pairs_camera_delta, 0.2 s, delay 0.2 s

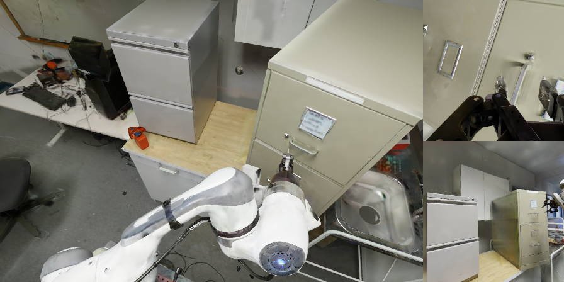R 220 70 646, 33 -34 88, 1 -93 -36, 38. Camera 1110, 0 -63 -77

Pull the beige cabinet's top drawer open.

position x=+55 y=-32 z=+25 rotation rx=+2.7 ry=-1.0 rz=+18.8 grip=-1
